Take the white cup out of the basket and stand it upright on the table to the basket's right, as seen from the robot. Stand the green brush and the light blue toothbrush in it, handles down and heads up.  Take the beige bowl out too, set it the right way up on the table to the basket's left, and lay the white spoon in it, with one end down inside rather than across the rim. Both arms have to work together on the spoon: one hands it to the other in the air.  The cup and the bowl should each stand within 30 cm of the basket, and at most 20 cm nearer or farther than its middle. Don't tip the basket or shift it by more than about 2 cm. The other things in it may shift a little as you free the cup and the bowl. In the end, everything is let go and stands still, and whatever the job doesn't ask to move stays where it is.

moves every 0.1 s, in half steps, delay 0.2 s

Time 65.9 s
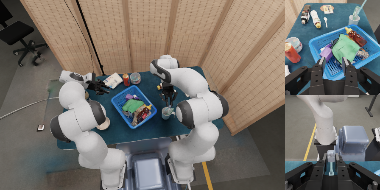C558 R542735376510561421401500487016e560646324 L429741413576564510513500401035e431645312

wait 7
R499532506
R499562508
R499572508
R499590512
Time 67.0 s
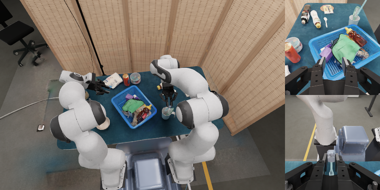C558 R542736375510561421401500488016e560646325 L429741413576564510513500401035e431645312

R498596516
R500584518
R502578516
R502570516
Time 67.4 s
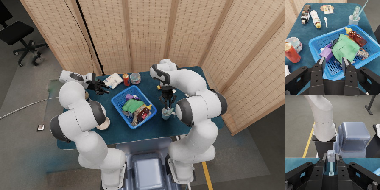C558 R541747376509561422401499488016e560647328 L429741413576564510513500401035e431645312

R504562517
R504554515
R506544515
R506538513
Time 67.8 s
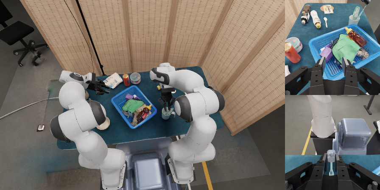C558 R541756376508561421401498489016e560649333 L429741413576564510513500401035e431645312

R506536513500496496490
R507536511500494496490
R509536511500494496490
R509538511500494496490
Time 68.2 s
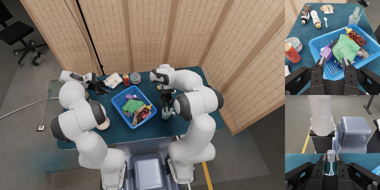C558 R541759377507560421401498490016e560650335 L429741413576564510513500401035e431645312

R511536511500494496490
R511530511502494496490
R511526511502494496490
R513520510502494496490
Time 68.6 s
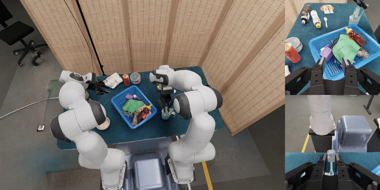C558 R540762377507560420401498490016e559651337 L429741413576564510513500401035e431645312

R513518510500494496490
R513518510500494496490
R511518509500494496490
R509516509
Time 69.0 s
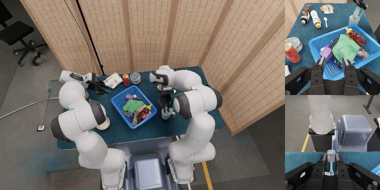C558 R540763377507560421401498490016e559651337 L429741413576564510513500401035e431645312

R505512507
R501506506
R499500506
R499496506
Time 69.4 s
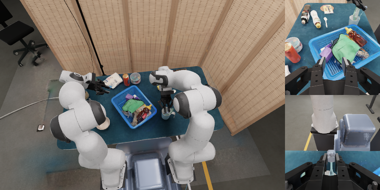C558 R542765377510560421401500487016e559652339 L429741413576564510513500401035e431645312

R499494506
R500494504
R500496500
hold
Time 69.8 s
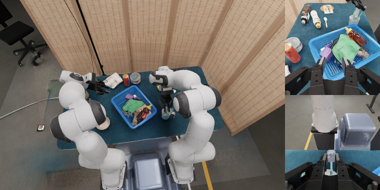C558 R542765378510561421401500487016e559652339 L429741413576564510513500401035e431645312

R500498496
R500498496
R500498496
R500498496
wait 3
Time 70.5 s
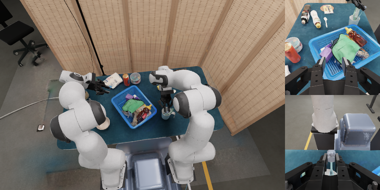C558 R542765378510561421401500487016e559652339 L429741413576564510513500401035e431645312

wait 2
R500500500500500500514
R500500500500500500511
R500500500500500500511
hold
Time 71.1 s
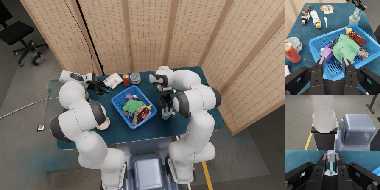C558 R542765378510560421401500487020e559652339 L429741413576564510513500401035e431645312

hold
hold
hold
hold
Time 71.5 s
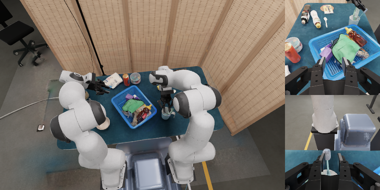C558 R542765378510560421401500487027e559652339 L429741413576564510513500401035e431645312

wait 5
R497480526
R494460552
R496446594505490507500
R500442629508478513500
R510468634513462522500
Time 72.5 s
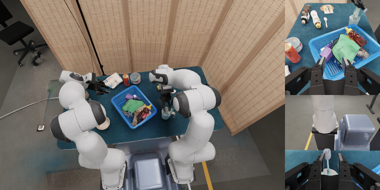C558 R542762381511561421401500487027e559653340 L429741413576564510513500401035e431645312

R517494627514450530500
R522518612516442532500
R524530602516438534500
R524534598520436537500
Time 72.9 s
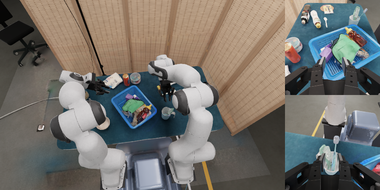C558 R544756399518568429405493469027e559656344 L429741413576564510513500401035e431645312

R524532598520436537500
R526526598522436537500
R528524598522436537500
R530524596522436537500
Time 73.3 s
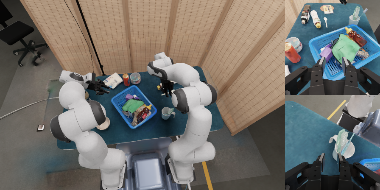C558 R548761413527578443422482439027e559658347 L429741413576564510513500401035e431645312

R531524594522436537500
R529528590522436537500
R528532584522436537500
R525540578522436535500
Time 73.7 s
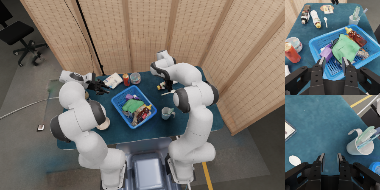C558 R552764427528587459446479419027e561658347 L429741413576564510513500401035e431645312

R523544571522436535500
R519554561522434533500
R516564552522434533500
R509576541522436533500
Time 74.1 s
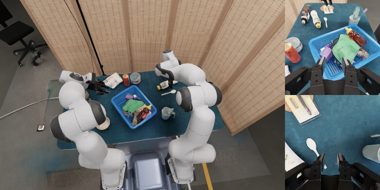C558 R557769440521595476478481404027e565658348 L429741413576564510513500401035e431645312

R504586531522436535500
R500596520518448530500
R494602513515460526500
R491584507510476517500
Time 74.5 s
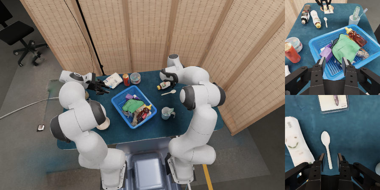C558 R560781448509599493517492402027e570660350 L429741413576564510513500401035e431645312

R489566505506488513500
R489534505505494509500
R493510505505496505500
R497496508506496503500
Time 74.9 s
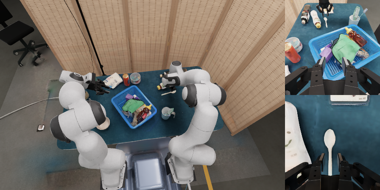C558 R560795449502600497529497404027e574665354 L429741413576564510513500401035e431645312

R499490508506498503500
R499490506506498503500
R499490506506498503500
R502492502
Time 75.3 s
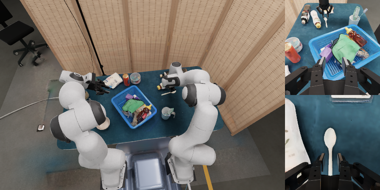C558 R559797449501600498530497405027e574666355 L429741413576564510513500401035e431645312

R502494498
R503494494
R503496492
R503496492
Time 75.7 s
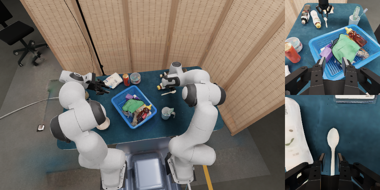C558 R559796450500600500531500405027e574666355 L429741413576564510513500401035e431645312

R503496492
R501496494
R500496496
hold
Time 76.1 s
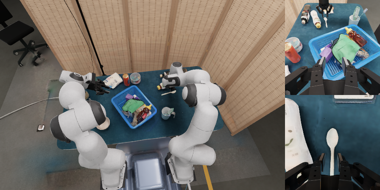C558 R559796450500600500531500405027e574665355 L429741413576564510513500401035e431645312

hold
hold
hold
hold
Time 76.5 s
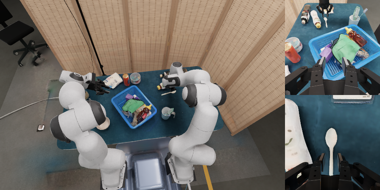C558 R559795449500600500531500405027e574665354 L429741413576564510513500401035e431645312

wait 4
R494520501
R488534499
R484544498
R486544500
R489544505
R493540507
R497538510
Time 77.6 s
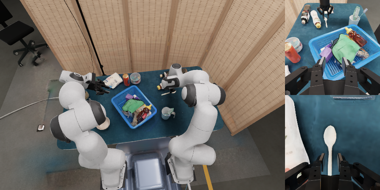C558 R558799448499600500532500405027e574665355 L429741413576564510513500401035e431645312

R497536510
R497534510
R497532512
R497534512
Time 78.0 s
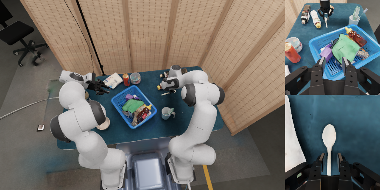C558 R557802447499600500531500405027e574667357 L429741413576564510513500401035e431645312

R499528512
R498524514
R498518514
R498516514
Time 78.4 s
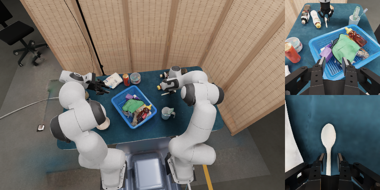C558 R557805447498600499531500405027e574668358 L429741413576564510513500401035e431645312

R498514514
R498514514
R500514514
R500512514
R501508510
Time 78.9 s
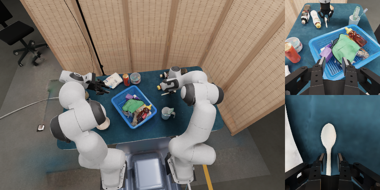C558 R557805447499600500531500405027e574669358 L429741413576564510513500401035e431645312

R501504506
hold
R500496498
R500494498
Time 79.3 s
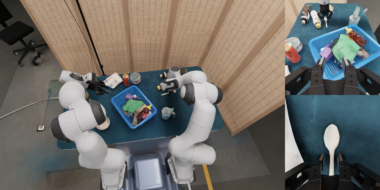C558 R557807449500600500531500405027e574671360 L429741413576564510513500401035e431645312

R500496496
R500496496
R500496496
R500496496
R500496496
R500496496
R500496496500502500473
R500496496500502500473
R500496496500500500476
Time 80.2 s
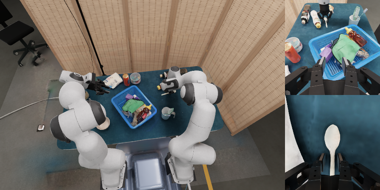C558 R557807449500600500531500405025e574671360 L429741413576564510513500401035e431645312

R500496496500500500491
R500498496500500500491
R500498496500500500491
R500498496
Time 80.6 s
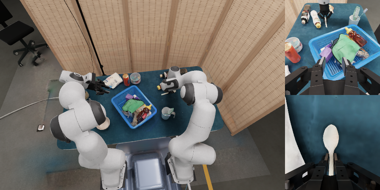C558 R557807449500600500530500405009e574671360 L429741413576564510513500401035e431645312

R500498496
R500498496
R500498496
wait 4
R500482502
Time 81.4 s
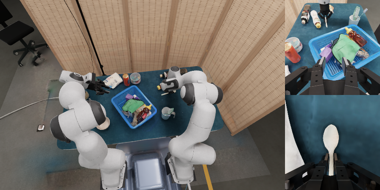C558 R557807448500600500530500405009e574670359 L429741413576564510513500401035e431645312

R500462502
R500422502
R498388498
R495354491
R496330487495500505491
